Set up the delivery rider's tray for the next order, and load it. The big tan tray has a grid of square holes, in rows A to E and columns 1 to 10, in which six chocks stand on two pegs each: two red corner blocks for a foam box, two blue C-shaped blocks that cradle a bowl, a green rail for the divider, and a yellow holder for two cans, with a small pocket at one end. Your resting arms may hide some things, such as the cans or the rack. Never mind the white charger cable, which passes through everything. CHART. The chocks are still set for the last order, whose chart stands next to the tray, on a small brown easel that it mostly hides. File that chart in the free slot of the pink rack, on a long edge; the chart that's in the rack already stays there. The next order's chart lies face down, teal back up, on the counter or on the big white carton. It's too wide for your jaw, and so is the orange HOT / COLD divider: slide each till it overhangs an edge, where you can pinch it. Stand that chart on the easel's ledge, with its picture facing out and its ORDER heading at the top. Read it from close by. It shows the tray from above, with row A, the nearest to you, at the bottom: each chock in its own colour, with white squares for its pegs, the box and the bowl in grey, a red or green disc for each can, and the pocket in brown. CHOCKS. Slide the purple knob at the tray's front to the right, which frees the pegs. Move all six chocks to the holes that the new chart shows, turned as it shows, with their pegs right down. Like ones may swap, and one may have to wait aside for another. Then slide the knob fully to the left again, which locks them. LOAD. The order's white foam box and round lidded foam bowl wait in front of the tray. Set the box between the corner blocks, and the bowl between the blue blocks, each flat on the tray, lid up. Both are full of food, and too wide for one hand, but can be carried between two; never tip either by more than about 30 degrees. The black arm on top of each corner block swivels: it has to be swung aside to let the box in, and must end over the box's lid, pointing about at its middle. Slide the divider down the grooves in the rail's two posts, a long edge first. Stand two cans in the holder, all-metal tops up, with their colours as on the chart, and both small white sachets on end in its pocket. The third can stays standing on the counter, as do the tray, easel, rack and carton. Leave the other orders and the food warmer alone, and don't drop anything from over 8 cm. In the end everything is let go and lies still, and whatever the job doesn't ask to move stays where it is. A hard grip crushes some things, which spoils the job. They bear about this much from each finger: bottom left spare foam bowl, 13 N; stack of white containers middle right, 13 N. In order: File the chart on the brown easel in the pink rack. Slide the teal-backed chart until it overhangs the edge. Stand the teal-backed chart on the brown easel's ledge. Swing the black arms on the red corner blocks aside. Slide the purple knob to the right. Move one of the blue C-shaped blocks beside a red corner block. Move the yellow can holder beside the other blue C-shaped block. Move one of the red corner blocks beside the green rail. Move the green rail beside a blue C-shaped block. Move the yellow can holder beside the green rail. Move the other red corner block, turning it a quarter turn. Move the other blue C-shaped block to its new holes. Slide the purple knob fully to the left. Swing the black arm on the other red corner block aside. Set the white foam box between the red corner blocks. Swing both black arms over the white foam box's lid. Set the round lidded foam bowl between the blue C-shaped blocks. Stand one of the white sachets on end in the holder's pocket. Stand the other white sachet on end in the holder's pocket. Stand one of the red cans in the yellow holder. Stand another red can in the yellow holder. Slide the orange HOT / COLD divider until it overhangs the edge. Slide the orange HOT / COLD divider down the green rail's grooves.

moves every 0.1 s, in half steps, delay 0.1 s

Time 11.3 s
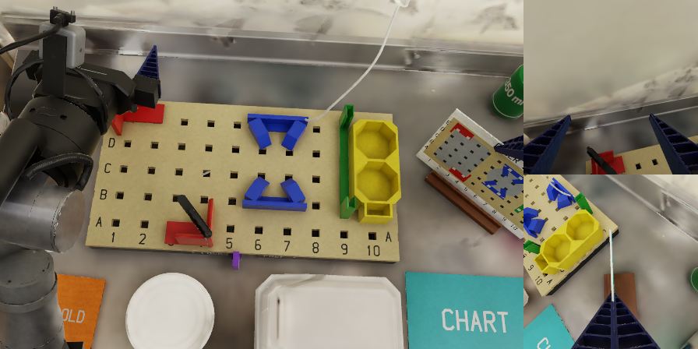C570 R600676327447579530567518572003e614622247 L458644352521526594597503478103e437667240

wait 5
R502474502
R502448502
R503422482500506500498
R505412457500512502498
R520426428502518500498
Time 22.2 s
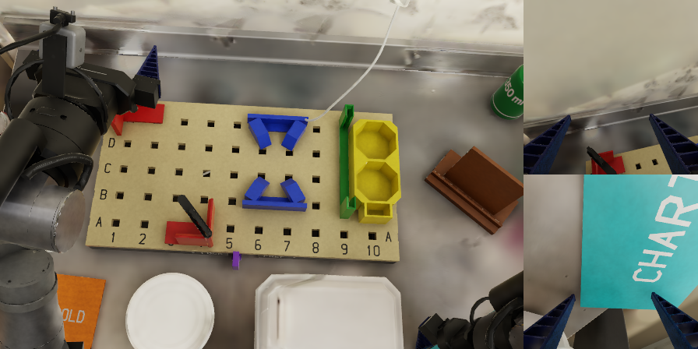C570 R581711243488598483563494423100e624624204 L458644352521526594597503478103e437667240

hold
R500476500
R498450502
R486454495493520515460
R472470482484540529460
R474482480479550534460
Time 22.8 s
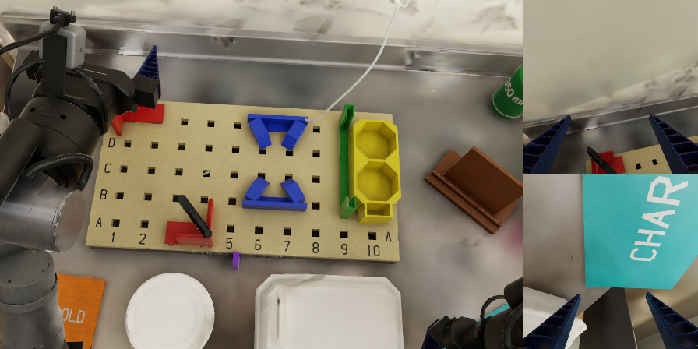C570 R577703240474594479552496415067e624621201 L458644352521526594597503478103e437667240

R473488484479552534469
R477488488479554532481
R479486490479556532493
R485484493479556532500
R488482495479556532500
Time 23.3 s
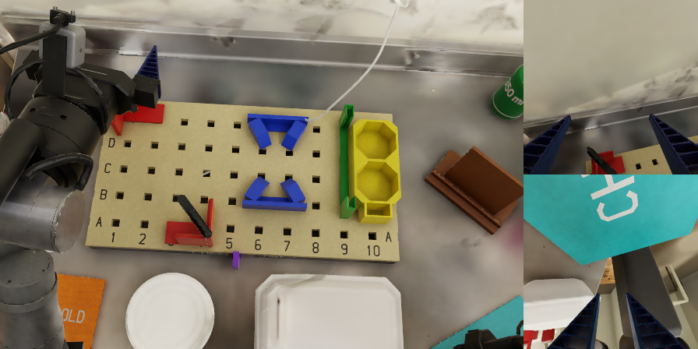C570 R570698237437576484509487401036e621623189 L458644352521526594597503478103e437667240

R494482500476556530500
R498482502476556528500
R504482504476556528500
R508482503476558528500
R516482505476558526500
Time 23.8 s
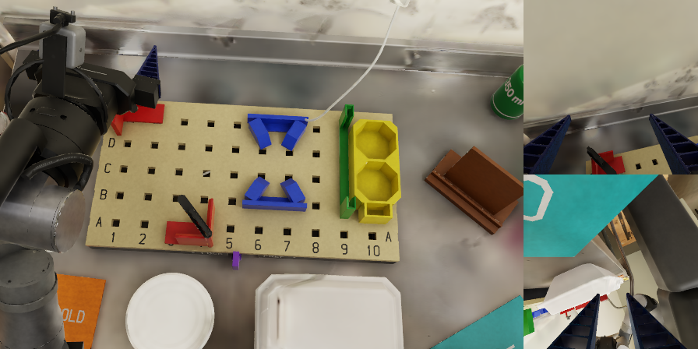C570 R569693238417555509467463413036e614626176 L458644352521526594597503478103e437667240

R521484506478558526500
R527486506478558526500
R530488504478558524500
R538490501478558524500
R542492499478558524500
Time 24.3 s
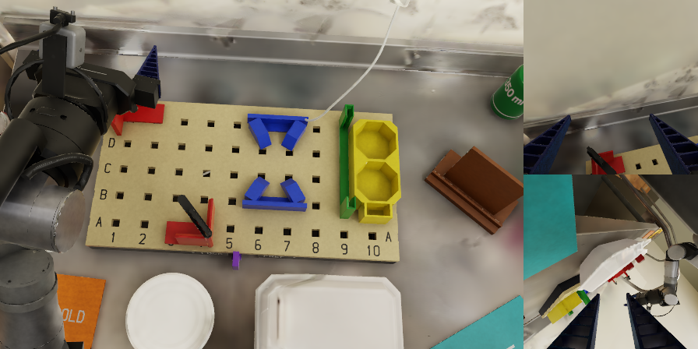C570 R576688239419540543442437449036e603625163 L458644352521526594597503478103e437667240

R546496494478560522500
R549496490480560522500
R551498486482560522500
R555502481482560520500
R558508473482560520500
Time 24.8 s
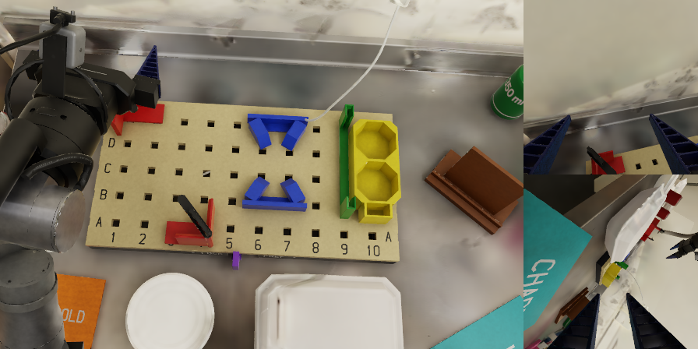C570 R589688237445537575442419497036e589621151 L458644352521526594597503478103e437667240

R560512467484562519500
R561520459483562517500
R560526453485562517500e436478477
R554548451487560515500
R548568448487556515500
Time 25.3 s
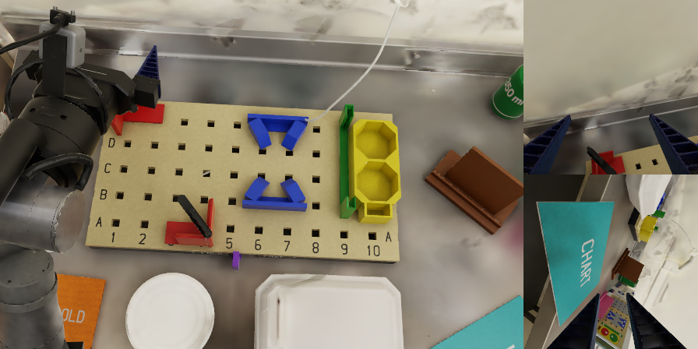C570 R605695227486543589465414536036e573619144 L458644352521526594597503478103e437667240

R531570463493536511500
R517566483496518504500
R506538498500506502500
R500512500
hold
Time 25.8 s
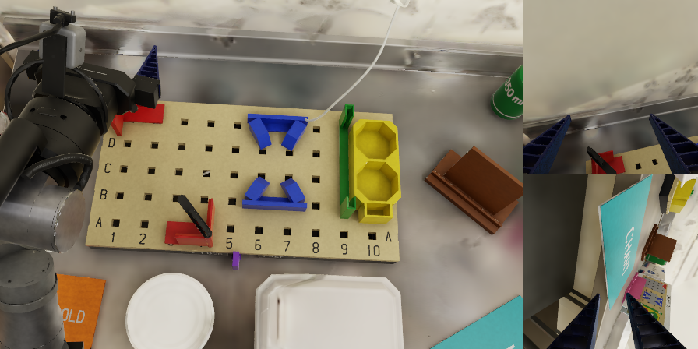C570 R610707222500546589477414545036e568625145 L458644352521526594597503478103e437667240

hold
hold
R501506514
R502514526
R500518530
R500514528
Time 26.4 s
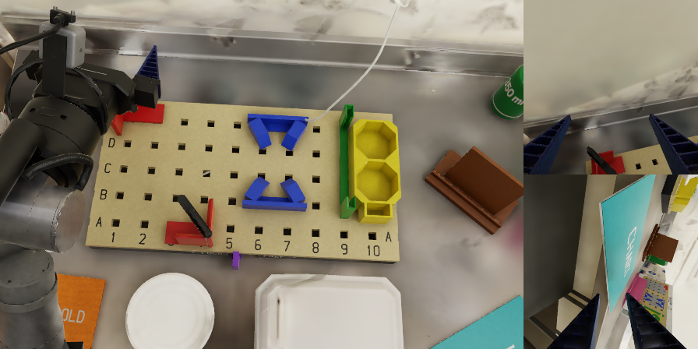C570 R610710225500546589477414545036e568627146 L458644352521526594597503478103e437667240

R500512522
R499506514
R499506512
R499506512
R499506516
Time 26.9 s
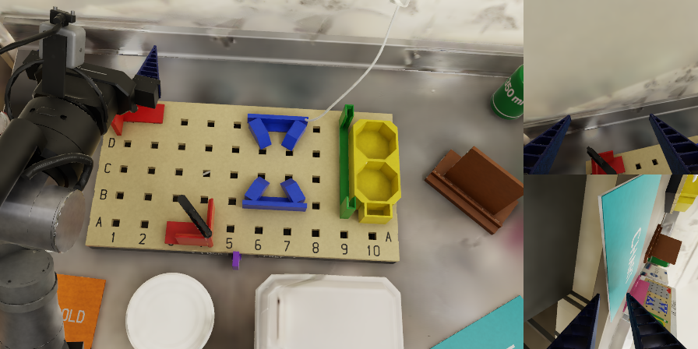C570 R610712229500546589477414545036e570629147 L458644352521526594597503478103e437667240

R499506514
R499506516
R499504510
R500502504500500500464
R500500502500502500464
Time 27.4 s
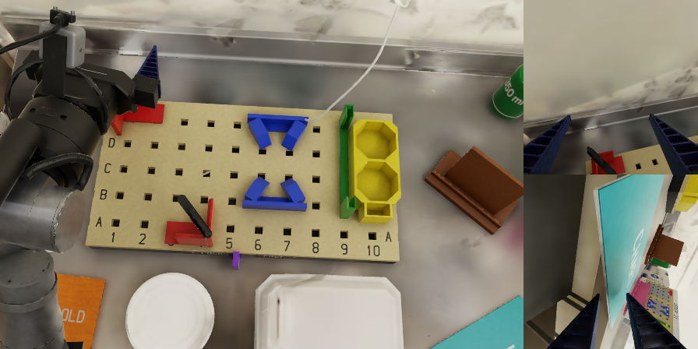C570 R610713232500546589477414545022e570631148 L458644352521526594597503478103e437667240

R500500502500502500478
R500502498498500500487
R500504496498500500488
R500504496498500500488
R500504496
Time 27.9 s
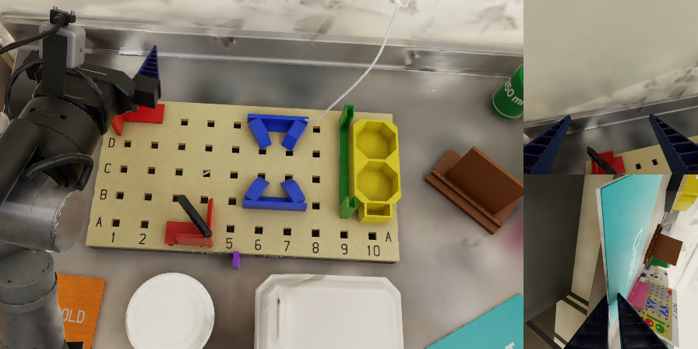C570 R610713232500546589477413544013e570630148 L458644352521526594597503478103e437667240

R500504498
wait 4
R498474502
R497448506
R493424515 Le464492499
R492414521504500500490 Le454490500
